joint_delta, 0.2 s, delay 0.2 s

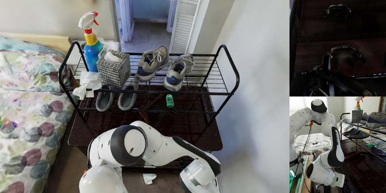R joints -144 -61 119 -148 139 106 -131, 417 -237 -65, 67 6 -74, -7 100 1, 89. Camera 133 13 903, 60 5 -80, 11 -99 1

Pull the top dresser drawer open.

R480468514525507501501501
